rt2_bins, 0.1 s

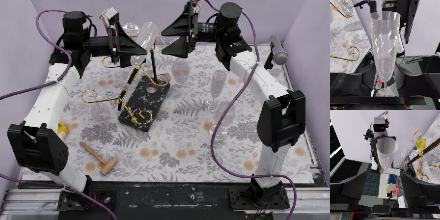R 372 11 412, 5 100 4, 23 3 -97, 91. L 334 83 398, 18 -98 -12, -24 -16 96, 46. Camera -190 3 940, 52 2 -85, 0 -100 -2

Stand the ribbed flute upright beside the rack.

0 128 128 128 128 128 128 0 128 128 128 128 127 128 145
